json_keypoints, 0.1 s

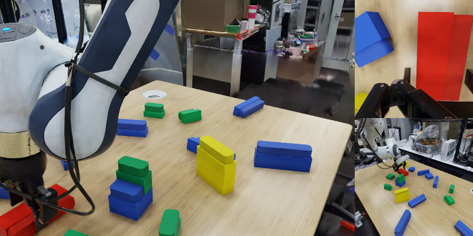R 541 355 27, 20 3 -98, -97 -15 -20, 76. Camera 44 475 432, 63 -64 -44, -72 -70 0
{"arm": {"points": [517.3, 351.3, 144.0, 587.8, 362.4, 36.3, 495.2, 347.9, 16.8]}}

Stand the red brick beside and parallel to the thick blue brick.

{"arm": {"points": [517.3, 351.3, 144.2, 568.6, 359.3, 32.4, 514.6, 351.0, 21.0]}}
